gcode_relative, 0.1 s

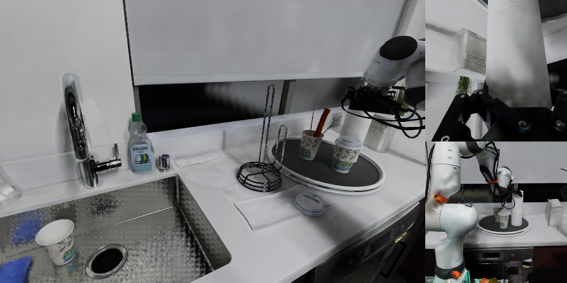R 675 -320 268, 52 -64 -57, 78 63 0, 81. Camera 131 538 441, 85 -34 -41, -36 -93 4

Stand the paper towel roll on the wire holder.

G91 G1 X0.3 Y0.4 Z20.8 A0.0 B0.0 C0.0 S40.8
